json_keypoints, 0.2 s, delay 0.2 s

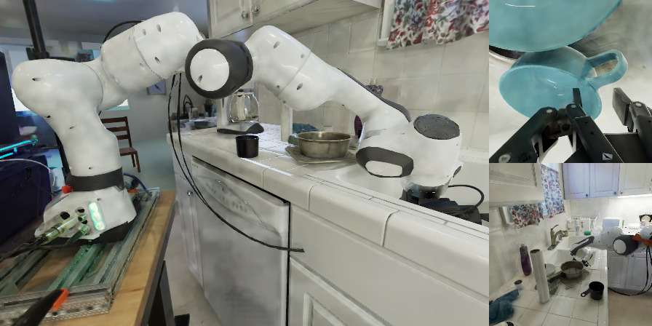R 824 -106 -160, 39 38 -84, -86 48 -18, 33. Camera 285 -617 198, 13 95 -28, 99 -15 -3
{"arm": {"points": [777.3, -151.3, -59.2, 846.8, -118.4, -155.1, 801.2, -93.1, -164.7]}}

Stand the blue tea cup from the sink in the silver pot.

{"arm": {"points": [779.3, -148.4, -59.4, 832.7, -109.2, -160.0, 815.5, -99.5, -163.4]}}
